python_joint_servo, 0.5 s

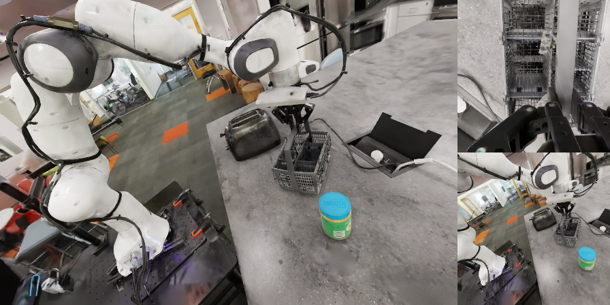R joints -14 25 -9 -100 3 125 -45, 608 -246 214, -2 -1 -100, -35 94 0, 18. Camera 202 -622 597, 30 77 -57, 74 -56 -38
arm.servo_j([-0.243, 0.436, -0.157, -1.752, 0.055, 2.187, -0.793])
arm.gripper.move(0.018)

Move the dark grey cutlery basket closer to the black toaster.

arm.servo_j([-0.247, 0.417, -0.157, -1.795, 0.066, 2.226, -0.794])
arm.gripper.move(0.000)
